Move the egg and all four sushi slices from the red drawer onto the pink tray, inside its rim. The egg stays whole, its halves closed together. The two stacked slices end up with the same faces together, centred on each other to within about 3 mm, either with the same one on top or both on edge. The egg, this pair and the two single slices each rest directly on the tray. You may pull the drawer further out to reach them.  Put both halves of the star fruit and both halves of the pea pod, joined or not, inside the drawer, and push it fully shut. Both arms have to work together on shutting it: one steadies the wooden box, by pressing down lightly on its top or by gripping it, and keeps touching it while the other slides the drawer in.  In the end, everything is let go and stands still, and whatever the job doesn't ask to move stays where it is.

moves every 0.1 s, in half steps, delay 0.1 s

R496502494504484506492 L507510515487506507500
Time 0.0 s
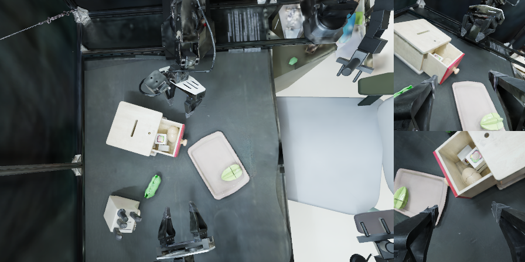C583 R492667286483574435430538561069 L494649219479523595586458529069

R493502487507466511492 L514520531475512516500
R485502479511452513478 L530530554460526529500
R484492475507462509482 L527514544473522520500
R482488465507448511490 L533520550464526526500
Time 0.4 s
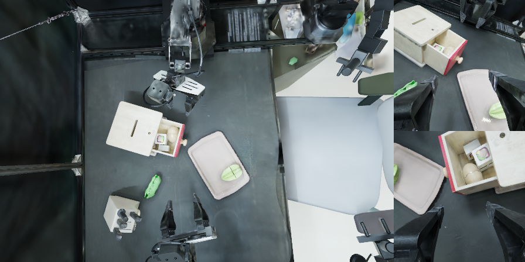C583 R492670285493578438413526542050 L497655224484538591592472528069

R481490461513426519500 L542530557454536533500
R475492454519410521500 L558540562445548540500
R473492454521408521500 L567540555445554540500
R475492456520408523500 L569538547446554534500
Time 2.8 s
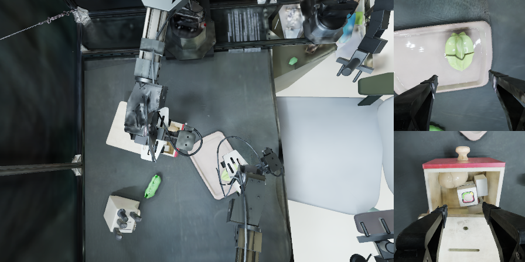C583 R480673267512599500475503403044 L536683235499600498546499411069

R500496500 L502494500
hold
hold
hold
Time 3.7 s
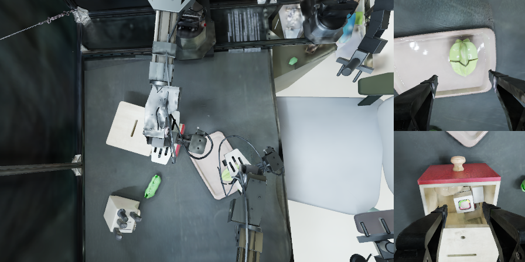C583 R485676265501600499474499403044 L538685237500600502547502412069

R528546500508500505500 L501574490494496502500
R534530500508500503500 L497566488494496502500
R536524498506500500500 L497560488494496502500
R524522500 L497544488494498502500
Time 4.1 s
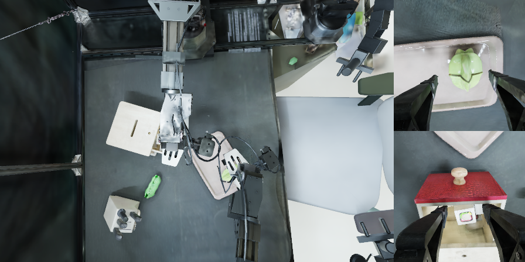C583 R489681264498600501474500403044 L539694238500600502548502412069

R512516501 L495532486494498502500
R500516502 L497524486494498502500
R500514502 L497522486494498502500
R500514500 L497522486494498502464
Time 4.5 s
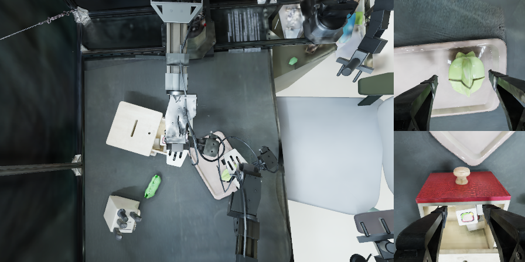C583 R492682264498600501475501403044 L539696238500600502548502412069

R500514502 L497522488494498502464
R500512500 L497514490496498502478
R500508502 L497512492496498502489
L499512492496500502490
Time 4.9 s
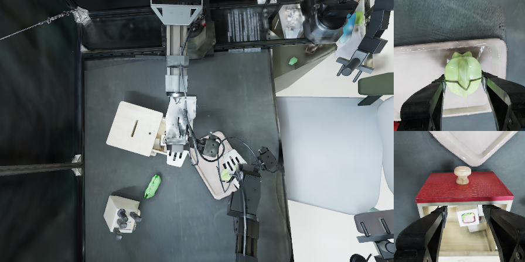C583 R492683264498600503474502403044 L538697237500600501549501413044

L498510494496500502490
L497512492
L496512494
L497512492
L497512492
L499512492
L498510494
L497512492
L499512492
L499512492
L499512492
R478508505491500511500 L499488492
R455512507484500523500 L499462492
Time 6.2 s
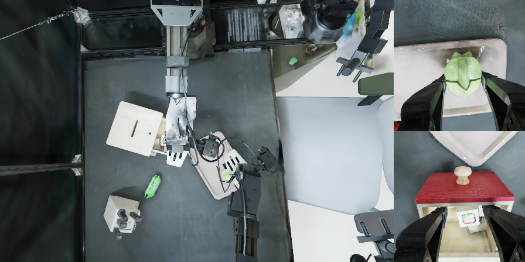C583 R491684264497600502474501403044 L538697237500600501549501413044

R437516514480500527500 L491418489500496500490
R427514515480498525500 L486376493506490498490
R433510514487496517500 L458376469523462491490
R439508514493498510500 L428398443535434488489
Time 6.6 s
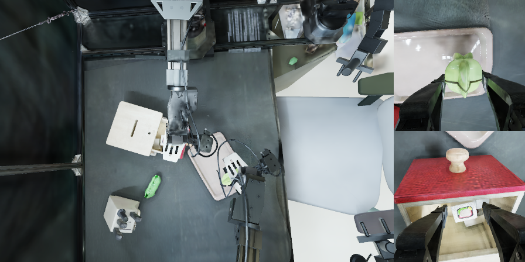C583 R483688264484598492476488404044 L537686233500600499553500415043

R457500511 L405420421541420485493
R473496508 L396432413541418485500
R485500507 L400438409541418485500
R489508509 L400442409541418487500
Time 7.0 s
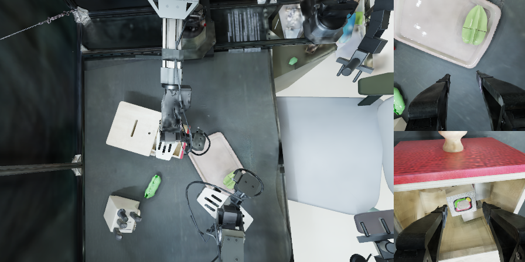C583 R478690264482598490477485404044 L522670219503597524586510451035

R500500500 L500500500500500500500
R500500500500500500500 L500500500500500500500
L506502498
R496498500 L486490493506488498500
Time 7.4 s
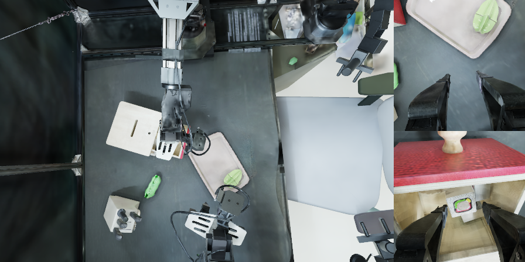C583 R478690264482598489477485404044 L518667214502595532594510466034

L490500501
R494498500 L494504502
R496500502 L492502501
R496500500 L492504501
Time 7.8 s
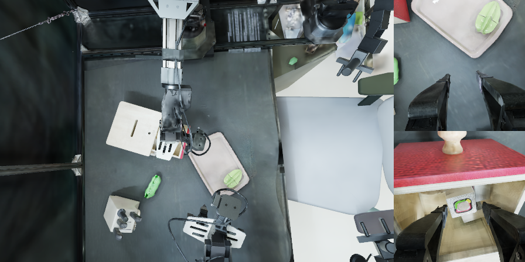C583 R478690264482598489476485404044 L517666213501594534595510470034

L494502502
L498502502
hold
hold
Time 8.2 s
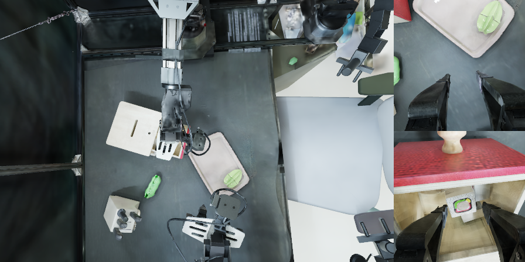C583 R478690264482598489477485404044 L516666213501594534595510470034

R487496507 L517516515492510501528
R479494517502498502500 L534526530484520505528
R481494517 L566540557473538508516
R487492513 L591550572465550510500
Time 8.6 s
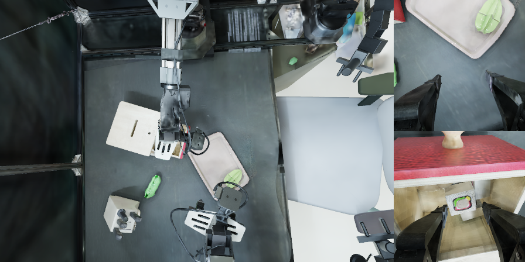C583 R477690265481598489478485404044 L519670216501596527593509464061

R497500510 L593552572465552510500
R499506508 L586544568469546508500
R500512506 L565530550478534505500
R501518508 L549516539484526503500
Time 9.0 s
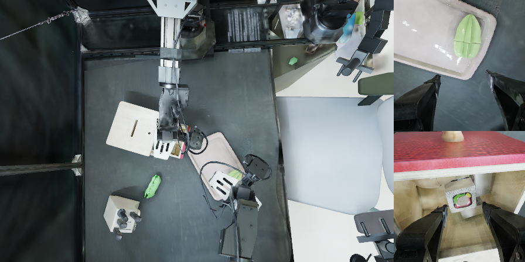C583 R476690265481598488478484404044 L533680228500600506578504438062

R501516510 L528502524492514501500
R501514510 L517494513498508500500
R499512510 L512488505
R501512510 L508486505
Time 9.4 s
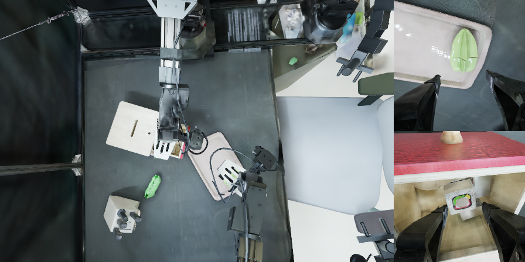C583 R476690264481597488478483404044 L536683231498600499574501432062

R501512512504502500483 L508486503
R501510510504502500483 L508486503
R500506506502500500490 L508486505
R500504504502500500492 L506490502
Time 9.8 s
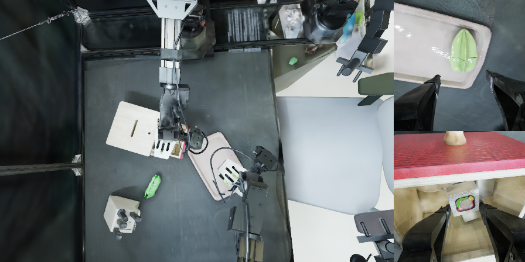C583 R476691265481597488478484404036 L537683231498600499573500432062

R500504504502500500492 L502494502
R500502504500500500492 L502492500
L502494500
L500496500
R498502504 L500498500
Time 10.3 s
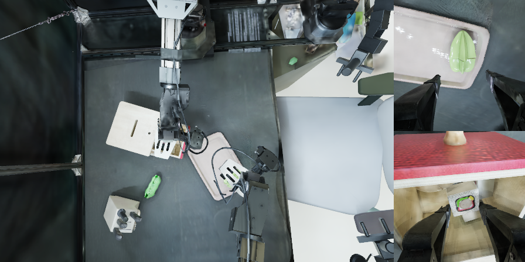C583 R476691265481597488478484404036 L537682231499600500572501431062

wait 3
R498502504
hold
hold
R500504504
hold
L500522496
L498542494502502500500
R500502502 L499560486498504500500
R500502502 L499572482496504500500
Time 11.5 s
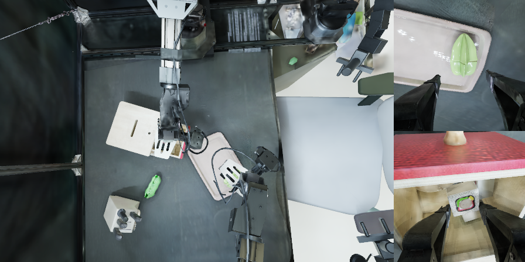C583 R476691265481597488478484404036 L538684232500600503572502431062

R500502504 L499574482494502502500
L499572484494502502500
R498502504 L499564486494500502500
R500502504 L497560486494500502500
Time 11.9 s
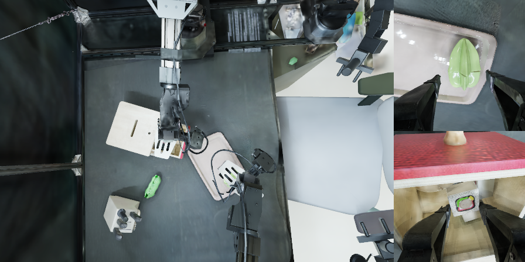C583 R476691265481597488478484404036 L538693231500600503571502430062

L499544486494500502500
L497530486494500502500
L497524486494500502500
L497522484494500502500
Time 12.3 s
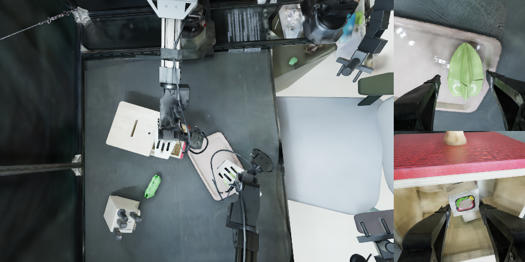C583 R476691265481597488478484404036 L538697232500600504571502430062

L497520484494500502500
L497520484492500501500
L499514490
L500510494
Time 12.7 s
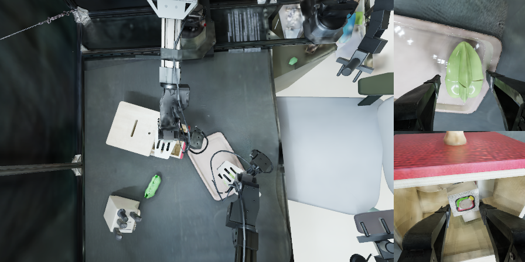C583 R476691265481597488478484404036 L537699230500600502571501430062

L500504498
R500504504
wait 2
L502500502
L508498507
L506498506
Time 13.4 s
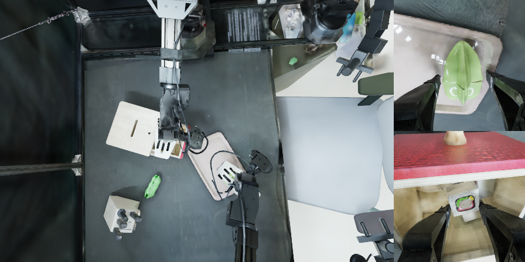C583 R476691265481597488478484404036 L537700229499600500571500430062

L506498506
L504498506502500500472
L504496506502500500472
R500502504 L502494506502500500484
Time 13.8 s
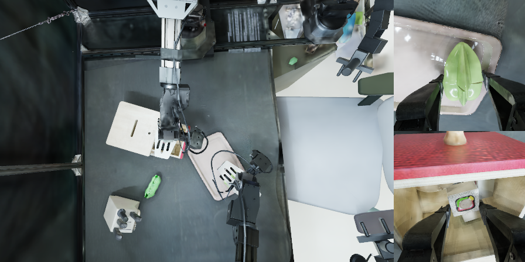C583 R476691265481597488478484404036 L538700230499600499571500429047

L504496506502500500490
L502496506502500500491
L500496506502500500491
L500498504
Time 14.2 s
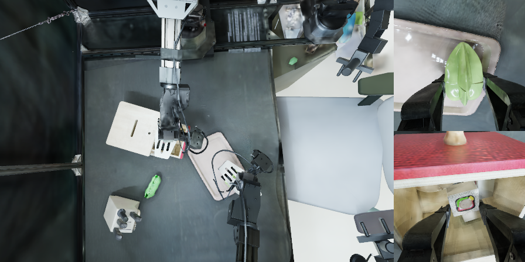C583 R476691265481597488478484404036 L538700230499600500570501429044

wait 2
R498502502
R498502504
hold
R498482502502500498478 L498478500
R498462504 L498454500
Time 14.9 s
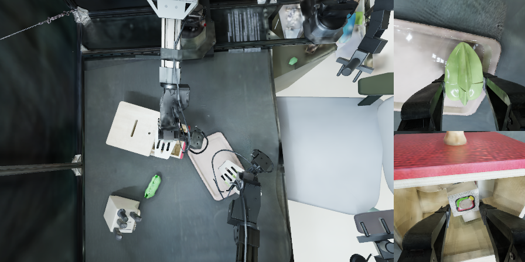C583 R476691265481597488478484404036 L538699230499600500570501429044

R500444506 L498418498
R500426498 L496388500
R511392491490502501490 L464386476518474495490
R521372491490500501490 L433398447533452492490
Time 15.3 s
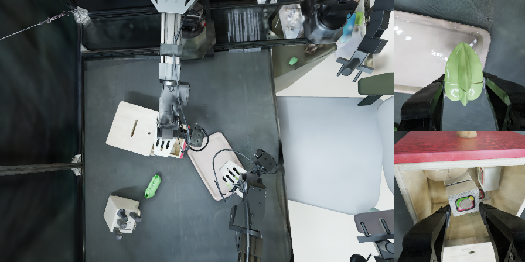C583 R477686268481598494478489403036 L538687229499600500572501430044

R549368481490492499490 L405414427541436489490
R578374471492484499490 L391428419541432489490
R613412451490470497490 L393438415541432489490
R636444439490462495490 L394442413539432491490
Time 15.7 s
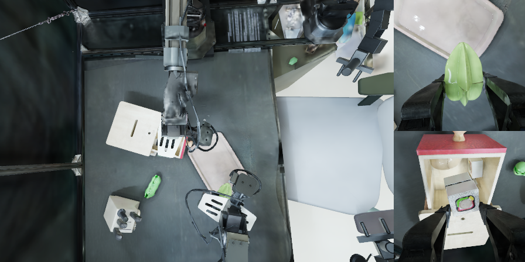C583 R484669266481598492482488402036 L523671218501597525593509464044

R645480434490458495490 L396446413539432491490
R645508434494458496490 L397450415537432490490
R637538437494460496490 L409458426533440492490
R626558438494464496490 L420468435526450494490
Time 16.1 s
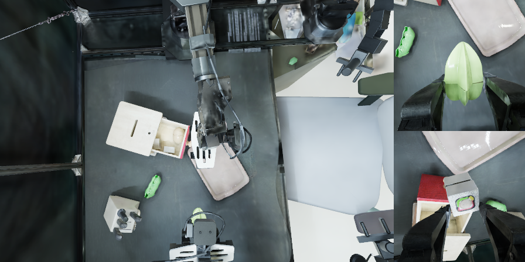C583 R507669257485598487505487401036 L505659204492588547600506507044

R593572452494472498490 L443482452516464495490
R567578464494482498490 L460492465510474495490
R536568476492490497490 L481506481502486496490
R519560487494496498490 L493512491498494498490
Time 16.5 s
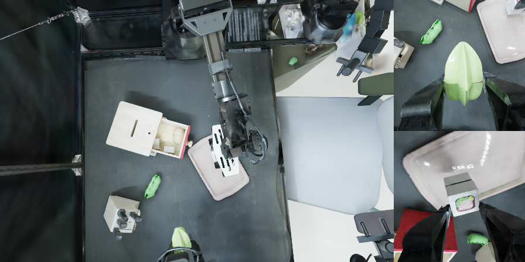C583 R522684250489598484520486403036 L496653196483581556596501529044

R511542493 L498516496
R508532495 L496516496
R508514497 L496516498
R508498497 L498516498
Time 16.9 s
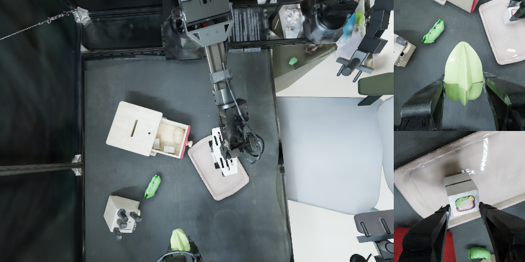C583 R522693250489598483521486403035 L495653195482581556595500530044

R508494497498498498514 L498514498
R508494497498498498508 L498508500
R508492497498498498506 L498504500
R508492497
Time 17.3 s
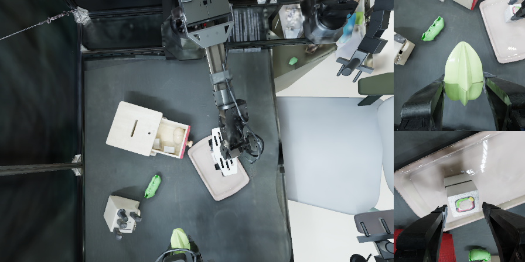C583 R522694250489598483521485403044 L495654195483582555595500530044

R506492496
R506490496
R506490496
R504492496
